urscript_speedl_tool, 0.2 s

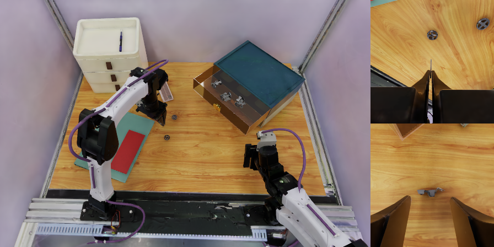R 268 903 382, -4 56 83, 100 1 4, 61. L -106 834 495, -1 100 0, 53 0 85, 1. Camera 957, -1 86 51, 100 1 0

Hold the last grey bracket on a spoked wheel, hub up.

speedl(in_tool([-0.026, 0.009, 0.045, -0.01, -0.02, -0.02]), a=5) # right
rq_move(70) # right
speedl(in_tool([0.000, 0.000, 0.000, 0.00, 0.00, 0.00]), a=5) # left
rq_move(255) # left
